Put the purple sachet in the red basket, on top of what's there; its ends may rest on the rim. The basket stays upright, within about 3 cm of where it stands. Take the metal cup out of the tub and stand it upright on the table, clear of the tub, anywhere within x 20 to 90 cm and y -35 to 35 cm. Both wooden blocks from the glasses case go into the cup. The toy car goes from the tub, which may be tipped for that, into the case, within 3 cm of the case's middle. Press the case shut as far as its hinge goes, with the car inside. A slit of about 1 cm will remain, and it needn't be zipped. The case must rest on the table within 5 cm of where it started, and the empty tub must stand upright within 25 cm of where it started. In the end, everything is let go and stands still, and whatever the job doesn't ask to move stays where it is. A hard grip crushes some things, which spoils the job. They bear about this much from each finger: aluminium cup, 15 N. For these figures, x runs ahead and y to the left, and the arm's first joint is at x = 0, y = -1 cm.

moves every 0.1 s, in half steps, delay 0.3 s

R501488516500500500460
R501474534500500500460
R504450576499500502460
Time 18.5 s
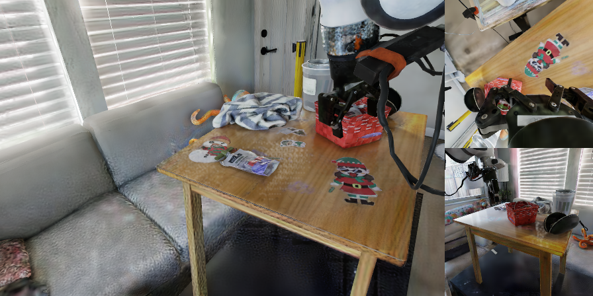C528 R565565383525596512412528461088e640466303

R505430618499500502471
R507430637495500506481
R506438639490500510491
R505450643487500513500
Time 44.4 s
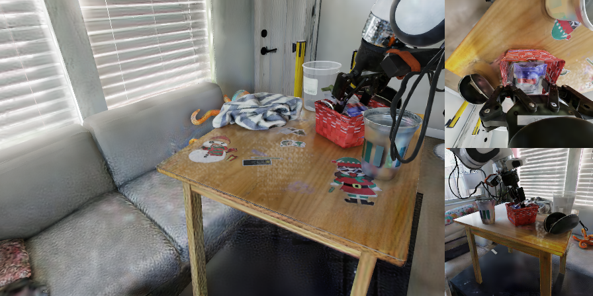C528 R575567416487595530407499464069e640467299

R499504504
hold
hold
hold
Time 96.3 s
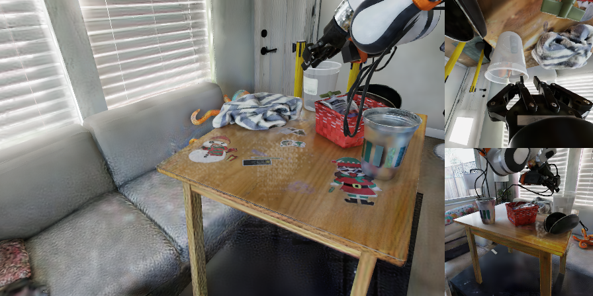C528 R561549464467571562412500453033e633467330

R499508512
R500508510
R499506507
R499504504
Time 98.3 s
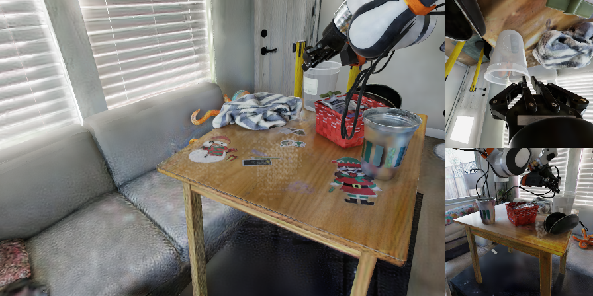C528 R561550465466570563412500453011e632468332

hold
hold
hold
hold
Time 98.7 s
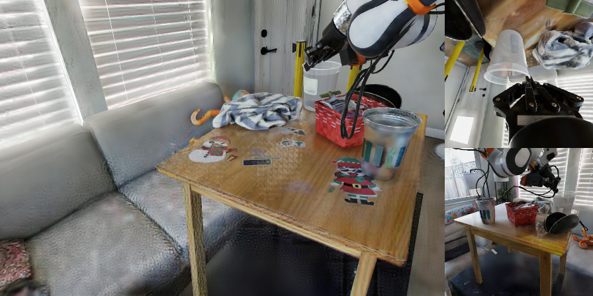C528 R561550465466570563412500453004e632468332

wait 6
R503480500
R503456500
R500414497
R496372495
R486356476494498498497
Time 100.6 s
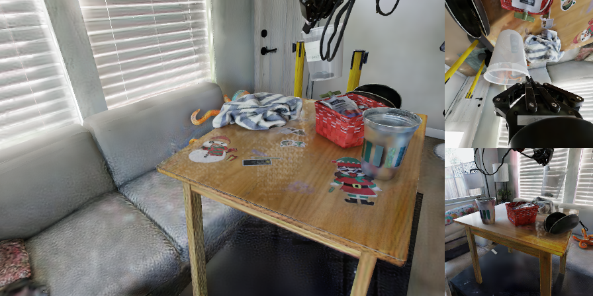C528 R553520449476588542413499451004e635466323

R418480436459504478497
R410502430460504479497
R404516421461504482497
R401538413461504482497
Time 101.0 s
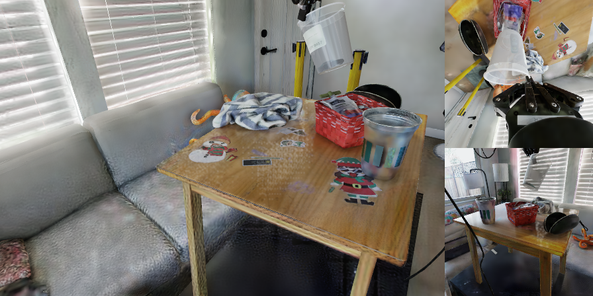C528 R546514434489597520413500451004e629468328

R403554407462506483497
R405566404462506483497
R408572401462506483497
R410576397462506483497
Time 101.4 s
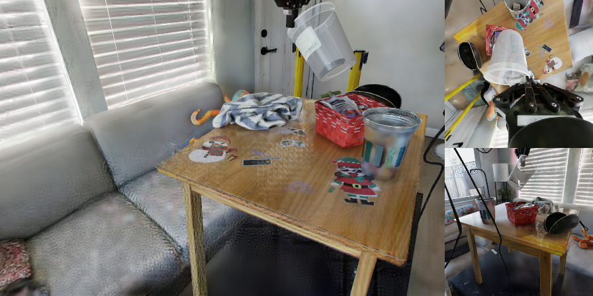C528 R536519418501600499413501451004e619472336

R413576397462506483497
R424580398465506483497
R436584400465506483497
R460592401466506481497
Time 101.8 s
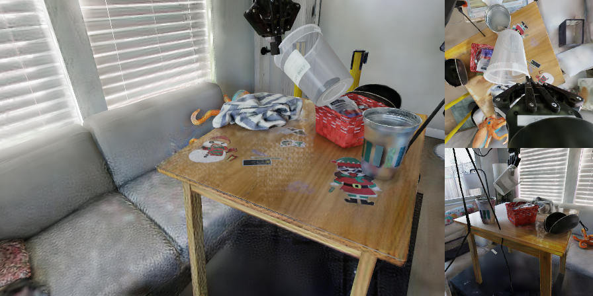C528 R525532402512597479413500451004e610477343

R479598403468506483497
R502606403468506483497
R522612400468506483497
R529606406472506484497
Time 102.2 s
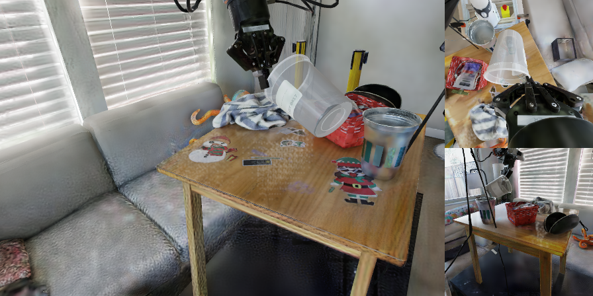C528 R520546387521590461413499451004e604482347

R529598416477506484497
R518576441481506488497
R508558461483506492497
R495542481483508492497
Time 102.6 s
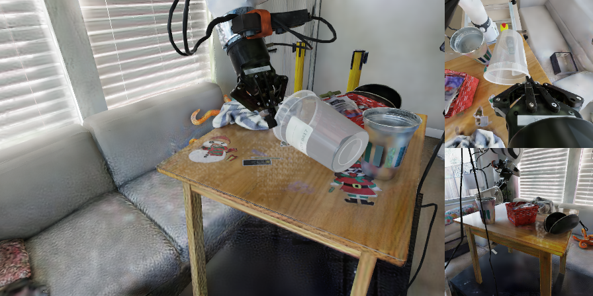C528 R524561374530579447413500451004e601484348

R491532493481506492497
R487526500477506490497
R481522505477504490497
R477518507483504492497
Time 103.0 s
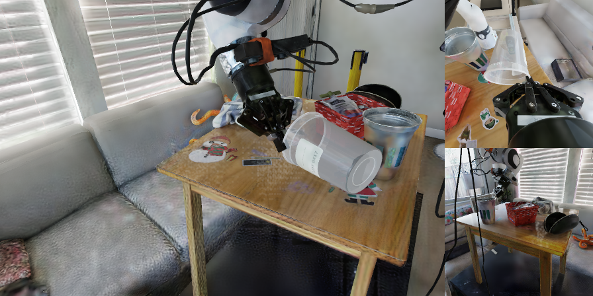C528 R527568369533573440412500452004e600486351

R476512504491504495497
R477506500
R480500497
R482496497
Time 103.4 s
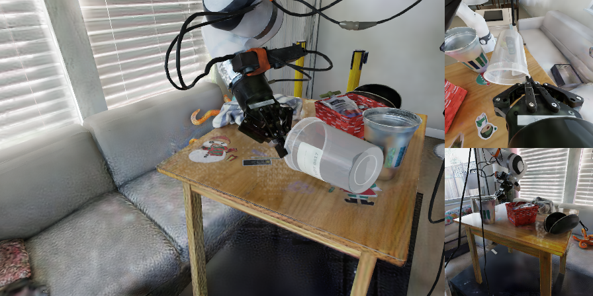C528 R527571370536565433412500452004e597491355

R482498497
R485502496
R490504497
R494506495
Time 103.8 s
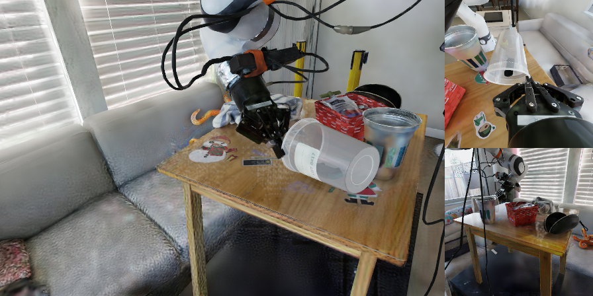C528 R526571370535565433412498452004e596493356

R497504498
hold
hold
hold
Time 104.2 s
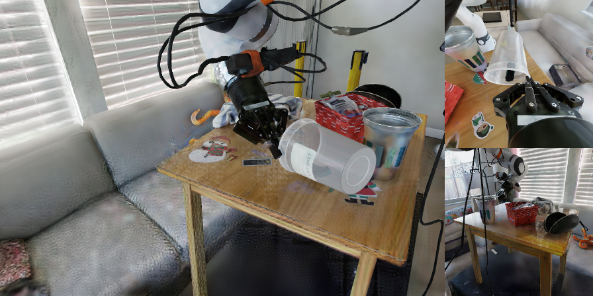C528 R525571370535564432411499454004e595494356

hold
hold
hold
hold
hold
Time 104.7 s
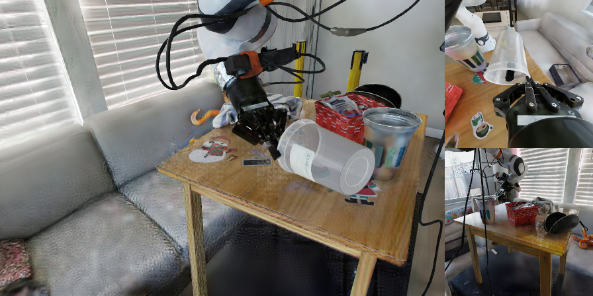C528 R524571370535565432411500454004e595494356

hold
R500498500496500499497
R500498503491500495497
R498500506486500495497
R493506509483500492497
R489510511483500492497
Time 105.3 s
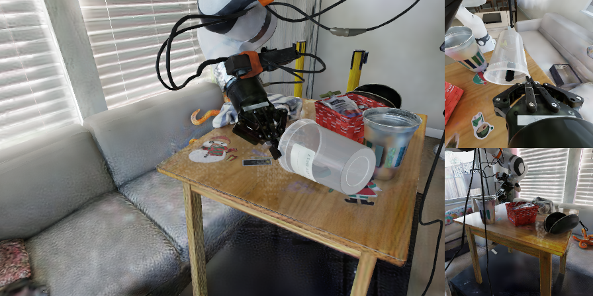C528 R525571369536563431411500454004e594495357

R486510515483502492497
R486510515483502492497
R486506515483502492497
R486506515483502492497
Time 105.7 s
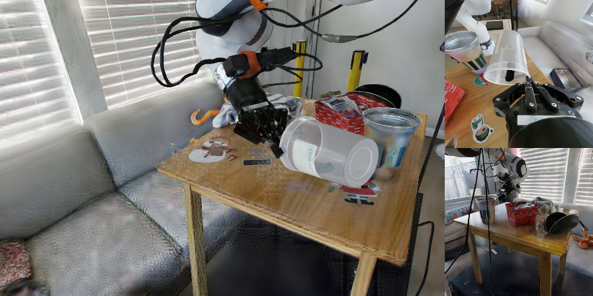C528 R525571370539557427412500453004e592500360

R485506516483502492497
R486506515486504495497
R486506512492504497497
R488504509
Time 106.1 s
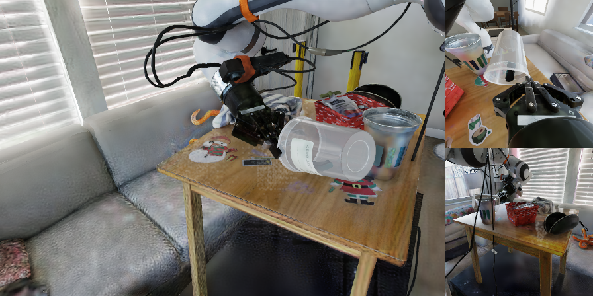C528 R525571371542549423412500452004e588507363

R492500507
R492498504
R493498502
R496500502
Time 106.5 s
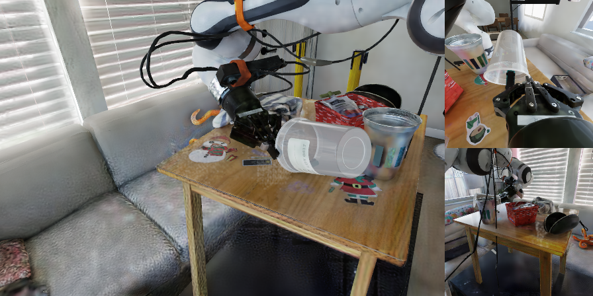C528 R524572372542546422412500453004e587512365

R498502503
R500504503
hold
hold
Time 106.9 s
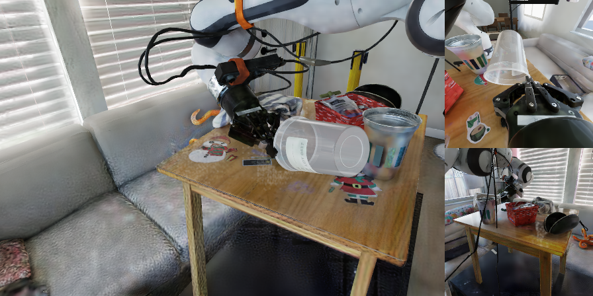C528 R523571372541546421411500454004e586513365

hold
hold
hold
hold
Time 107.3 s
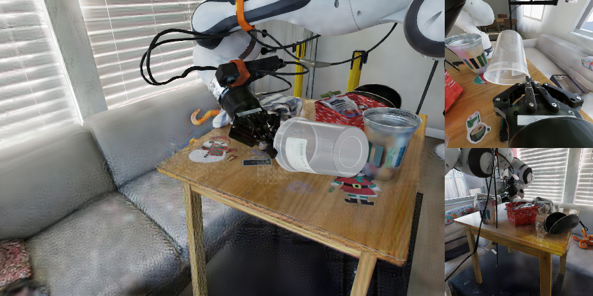C528 R524572372541545421411500454004e587513366

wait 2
R507480488508500503497
R513464477512500507497
R513432477529500515497
R514408478541500522497
R503396515556498528497
R494396551568498530497
R486406583573496534497
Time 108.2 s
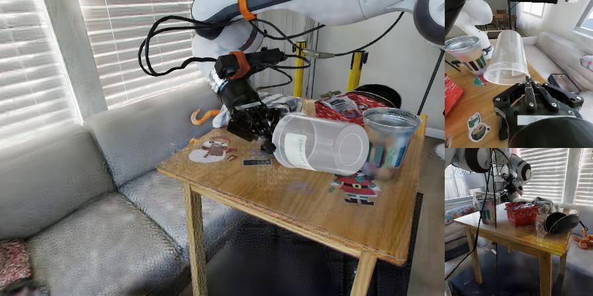C528 R521565371537553424411498455004e590505362

R482418602573496534497
R493428614567496531497
R505432620562494528497
R530432624554494524497
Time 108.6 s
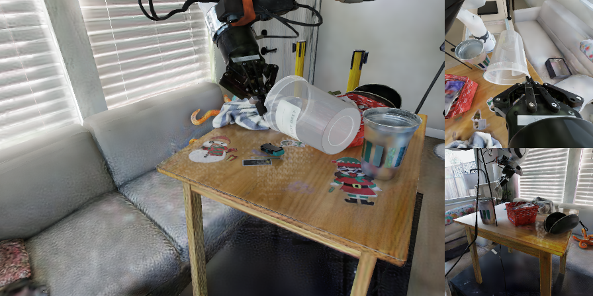C528 R517547380525581446410498456004e597491354

R549432626551492522497
R567430625548492520497
R578430624547492518497
R585430622545492520497
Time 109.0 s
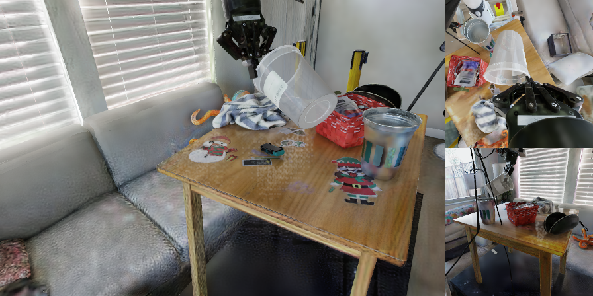C528 R516534398511595471410498457004e603483349

R587430620545492517497
R591444618545490517497
R590456615546490516497
R591480614551490516497
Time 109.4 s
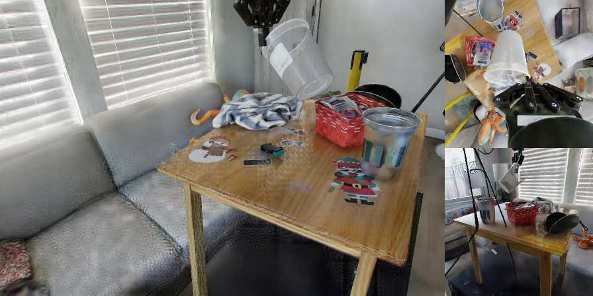C528 R524522418500600492410497457004e611477345

R595500612554492519497
R599526607560492521497
R606546602562492521497
R610568593565492520497
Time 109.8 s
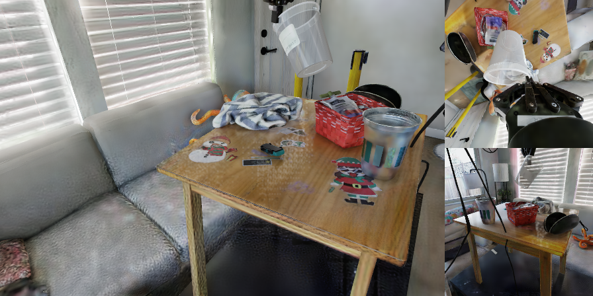C528 R533514438488598515410495457004e620472338

R612580587565492520497
R603596570562492518497
R592604554557490514497
R567614524541490506497
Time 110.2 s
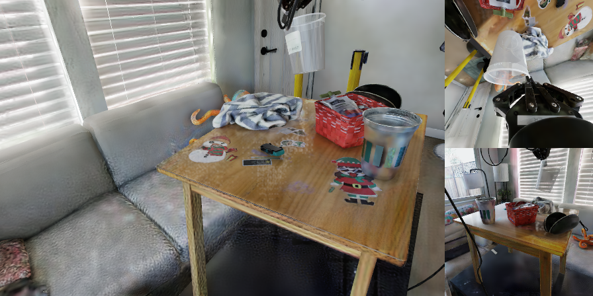C528 R544520458473586544410494457004e629468331

R546620503524490498497
R525602491515490494497
R512584491511490493497
R509562495511490493497
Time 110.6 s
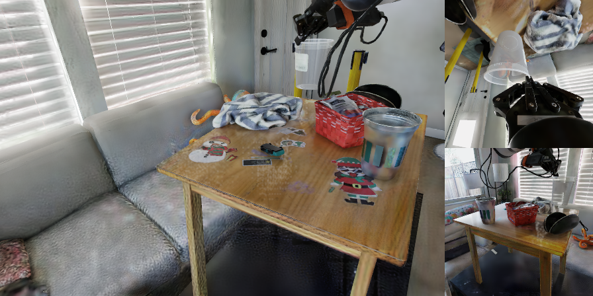C528 R555537467467572561410494457004e632468330

R509550495509492495497
R511530496508492493497
R511516496508492493497
R509504495508494493497
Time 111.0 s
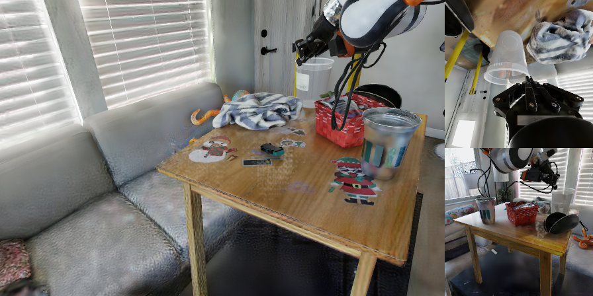C528 R555548466466572561411496456004e630468333

R509504495508494493497
R509504495508494493497
R511504496506492495497
R509504495505494496497
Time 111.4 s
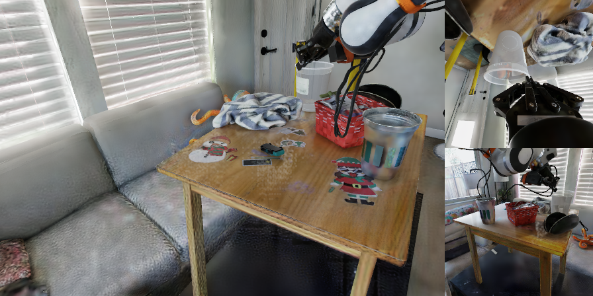C528 R555549466466572561411496456004e630469334

R506502495505494496497
R505500494
R505500494
R506500495
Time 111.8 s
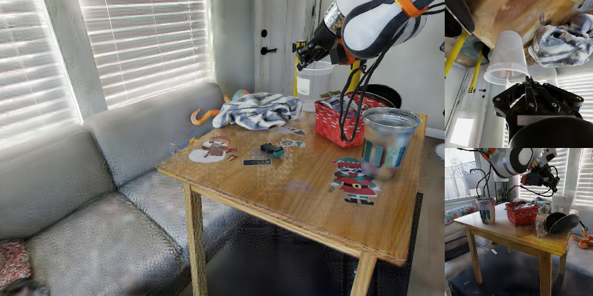C528 R556550466466570562411498454004e630469334

R505502496
R505500496
hold
hold
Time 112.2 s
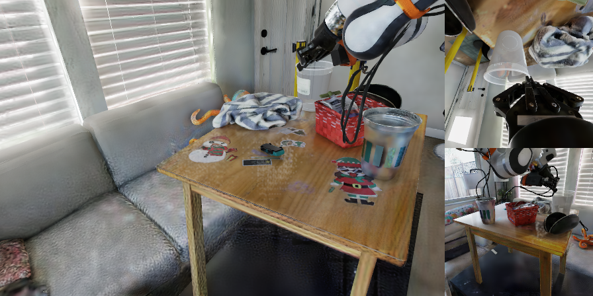C528 R556550466466570563412500452004e630469334

hold
hold
hold
R497500500497502500517
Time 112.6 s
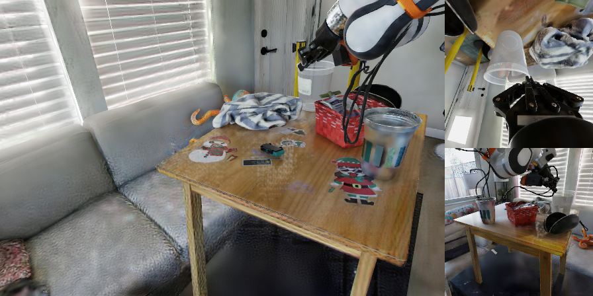C528 R557550466466570563412500452004e630468333

R497500500497502500517
R497500500497502500516
R497498500499502502506
R496496502
R496496502
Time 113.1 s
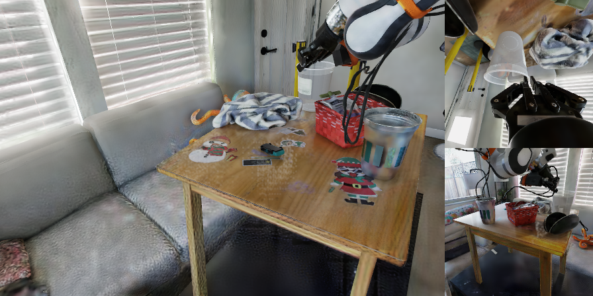C528 R557550465466570562412500452021e630468333

R496496502
R496496502
R496498502
R496498502
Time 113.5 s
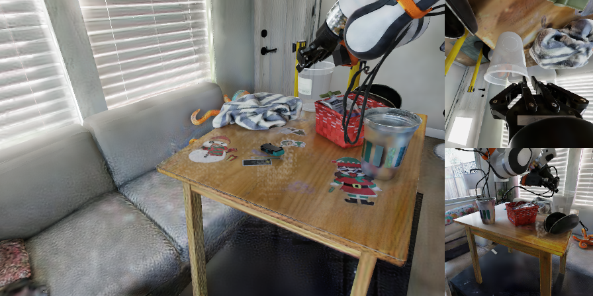C528 R557550465466570562412499453020e630468333

hold
R496478502
R497458500
R484448468491498493500
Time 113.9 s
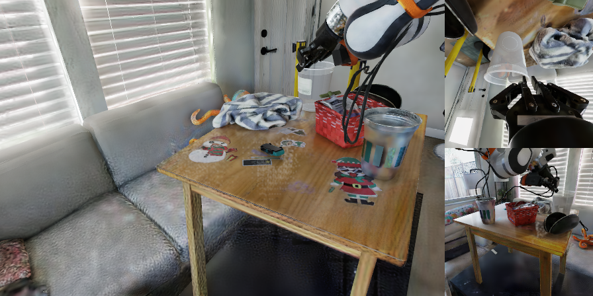C528 R557550465466570562412499453020e631468333

R472448435479498488500
R454464396466498481500
R442482372460498479500
R440506365456500479538
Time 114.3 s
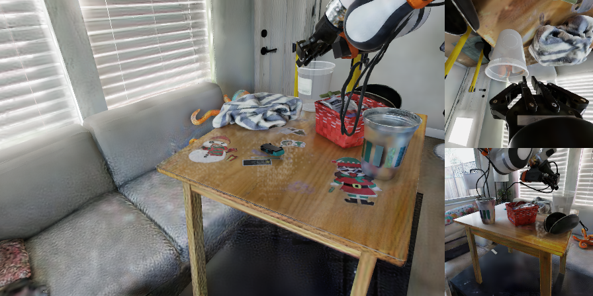C528 R556545463469574559412500453020e632468330

R440526368456500479538
R441542373456500479536
R439552377455500480527
R435556379453500479517
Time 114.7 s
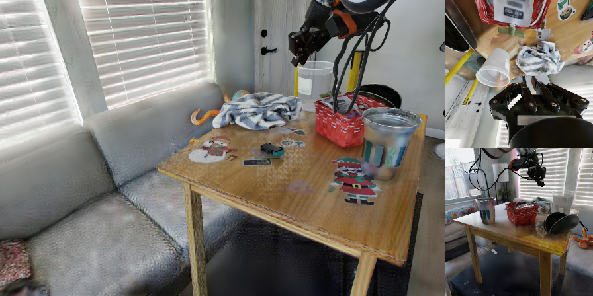C528 R547543442479589541412501453032e633466323

R429558382453500479508
R425562388455500480500
R424564393456500481500
R427570405469502488500
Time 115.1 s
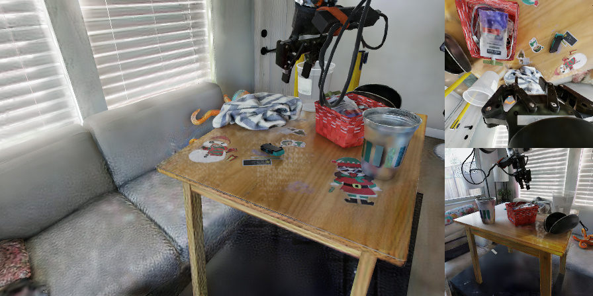C528 R541550420491598519412501453059e630467323

R432572415481502495500
R445562437490502500500
R460550451493500502500
R475536473
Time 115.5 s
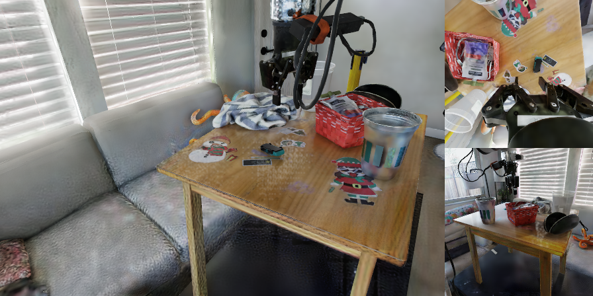C528 R532559403500600503412502453058e625468327

R483526489498502506500
R486520499498502506500
R486518499498502506500
R486518499498502506500
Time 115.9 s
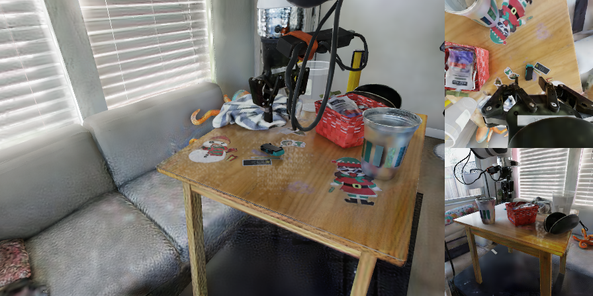C528 R529563397502600501412502452058e623469328

R486518499498502506500
R489516501
R492512501
R496508502
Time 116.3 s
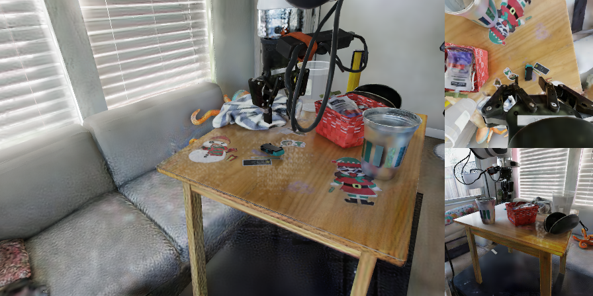C528 R528563397501600500412501453058e623469328

hold
hold
hold
hold
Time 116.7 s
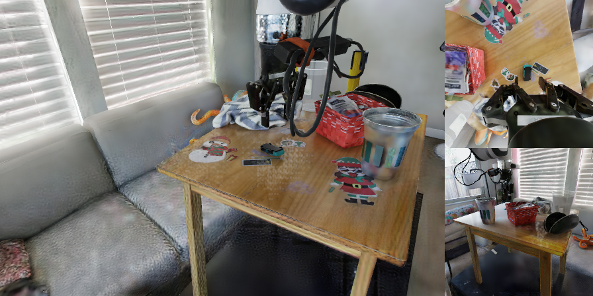C528 R527565397499600500411499453058e622469328

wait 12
R496518499
R493540499
R488562499
R486580499
R487582500
R489576501
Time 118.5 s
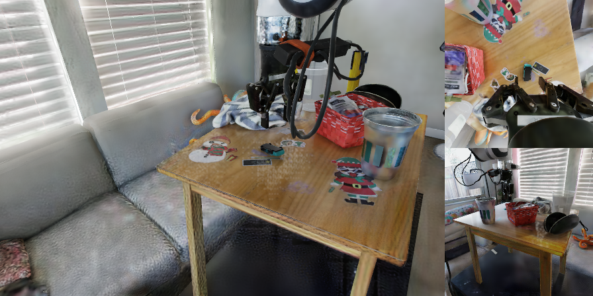C528 R527568397499600500411499453058e622469329

R492564504
R495556504
R498538503
R498526503
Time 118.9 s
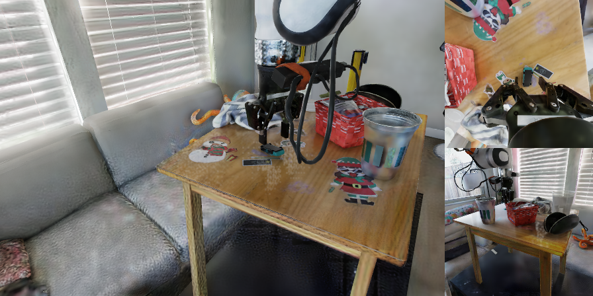C528 R526578397498600499412498453058e619470332

R498516503
R498512503
R498510503
R499510504
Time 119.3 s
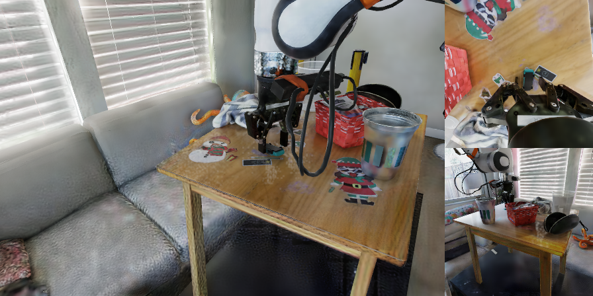C528 R525581397498600498412497453058e618471333

R498510503
R498510503
R499506502
hold
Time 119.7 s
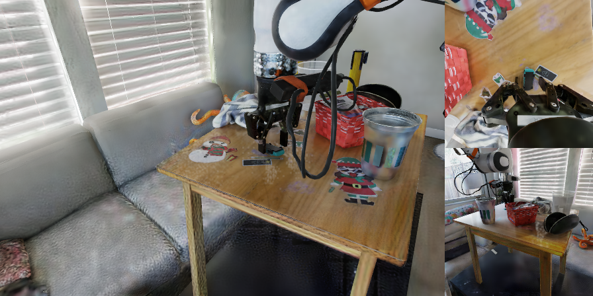C528 R525582397499600500411499453058e618471333

hold
hold
hold
hold
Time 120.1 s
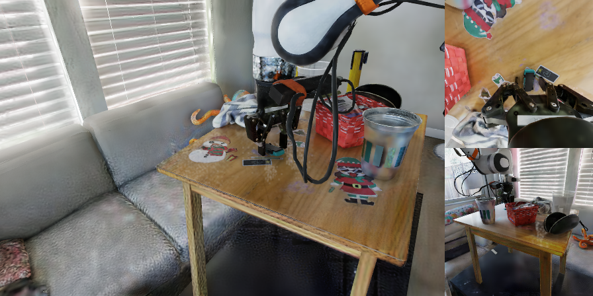C528 R525583397499600500412499453058e617471334

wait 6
R500498500500502500460
R500498500500502500460
R500498500500502500460
R500500500500500500460
R502500501500500500465
R503500500500500500473
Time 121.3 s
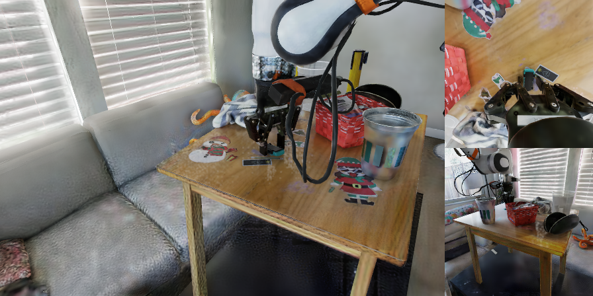C528 R525583397499600500411499454036e617471334

R503500500500500500473
R501500498500500500473
hold
hold
